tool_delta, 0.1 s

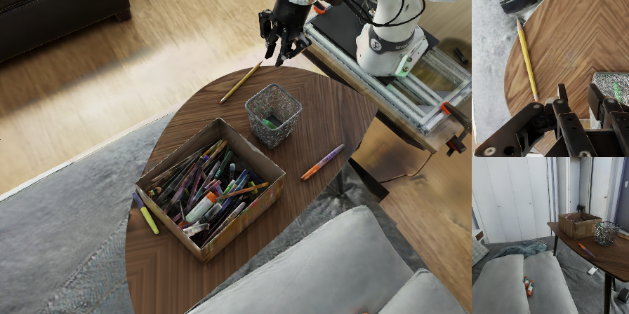R 98 952 748, -20 96 -21, 70 -1 -71, 29. Camera 1075, 1 89 46, 100 -1 0

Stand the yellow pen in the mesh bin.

R498469520500516495505
